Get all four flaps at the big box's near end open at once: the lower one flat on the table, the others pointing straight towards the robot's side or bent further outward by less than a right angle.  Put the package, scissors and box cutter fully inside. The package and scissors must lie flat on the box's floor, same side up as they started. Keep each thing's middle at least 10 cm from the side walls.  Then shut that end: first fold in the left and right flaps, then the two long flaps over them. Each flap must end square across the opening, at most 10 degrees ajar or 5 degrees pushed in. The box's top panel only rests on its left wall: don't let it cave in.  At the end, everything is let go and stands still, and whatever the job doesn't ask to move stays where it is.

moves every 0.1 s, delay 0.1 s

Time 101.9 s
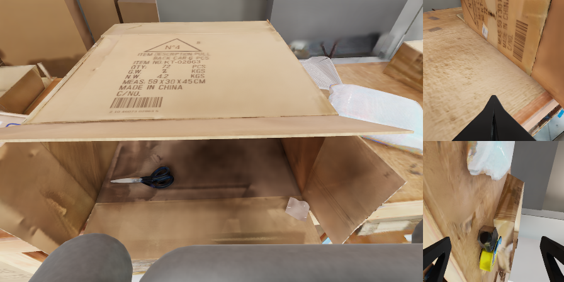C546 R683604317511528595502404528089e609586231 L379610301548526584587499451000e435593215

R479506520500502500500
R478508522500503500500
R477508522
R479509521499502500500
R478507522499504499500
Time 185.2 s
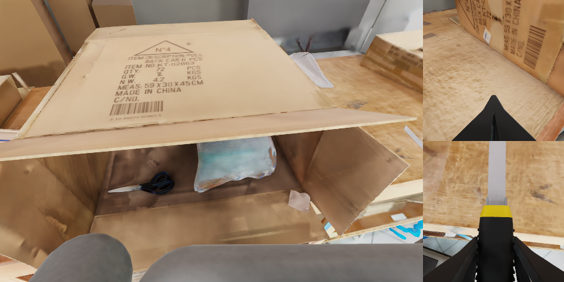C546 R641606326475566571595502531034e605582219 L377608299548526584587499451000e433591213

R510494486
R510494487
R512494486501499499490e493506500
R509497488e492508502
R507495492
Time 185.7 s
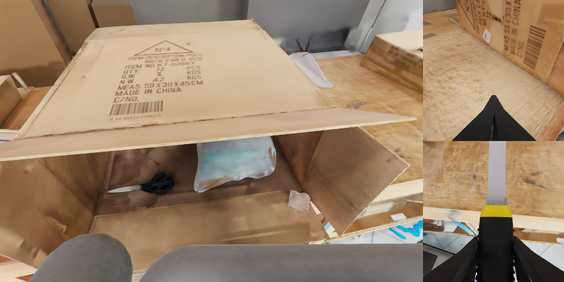C546 R647606318475565572595503531034e601585217 L377608299548526584587499451000e433591213

R505494495
R505493495
R505496494501499499490e494506504
R505496493e493508505
R505495495
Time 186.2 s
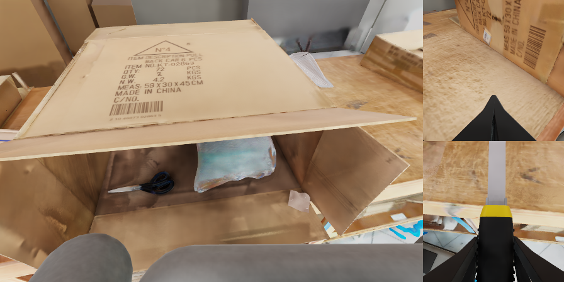C546 R649605315475565572595502532034e600587217 L377608299548526584587499451000e433591213

R503496498
R502495500
R501495501
R501495501
R501495501
R501495501
R500496500
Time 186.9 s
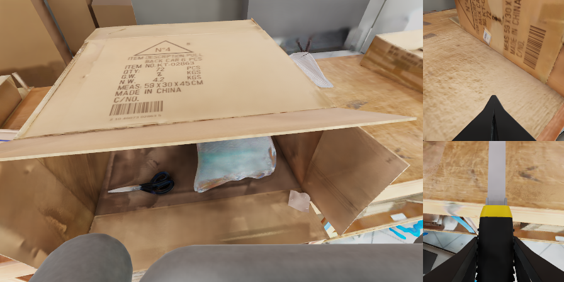C546 R650604314474564572595502532034e598588218 L377608299548526584587499451000e433591213

R500497500
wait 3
B497502500
B493505500
B489508500
B486510500
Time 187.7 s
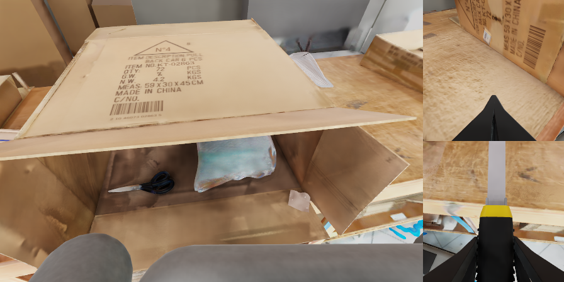C546 R650604313475564572595502532034e598588217 L376608298548526584587499451000e433591213

B484511500
B484511500
B484511500
B484511500
B485511500
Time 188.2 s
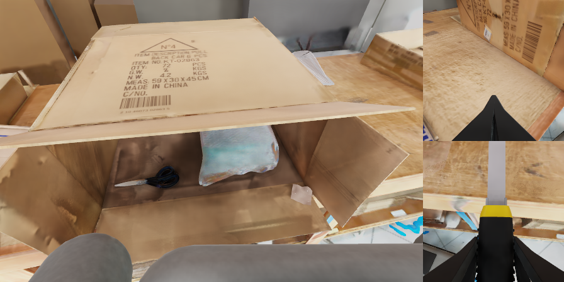C545 R651603312476564573595502530034e598587217 L378607302549526583586499449000e432590216

B485511500
B485511500
B484511500
B484512500
B484512500
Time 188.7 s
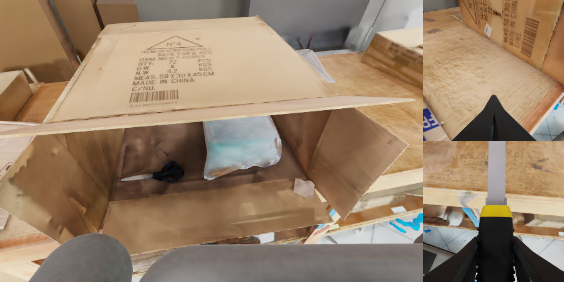C546 R652602313475564573595502531034e599586218 L378606301549526584587499450000e434588215

B484512500
B484511500
B484511500
B485511500
B485511500
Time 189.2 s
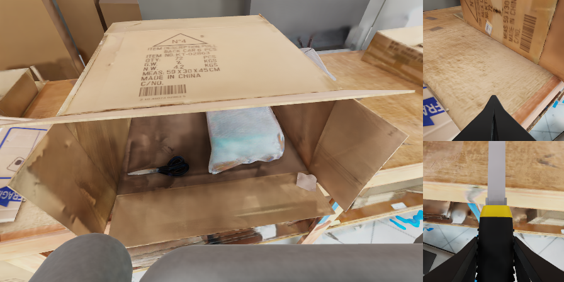C546 R647605315476564573596502530034e593589220 L373609307550526583586499449000e428592220

B485511500
B485511500
B484511500
B484511500
B484511500
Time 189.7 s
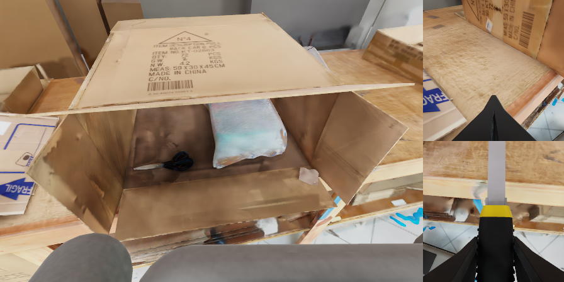C545 R654605318475564573595502532034e603589222 L381609304548526584587499451000e437591218

B483509503
B483507506
B482505508
B482504510
B482504511
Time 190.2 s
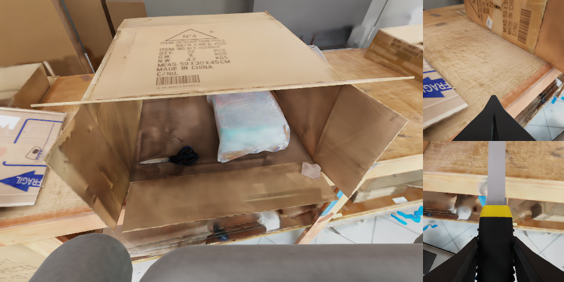C546 R651601308476564573595502530034e598585212 L377605297549526583586499450000e433588210

B482504511
B482504511
B481504510
B481504510
B481504511
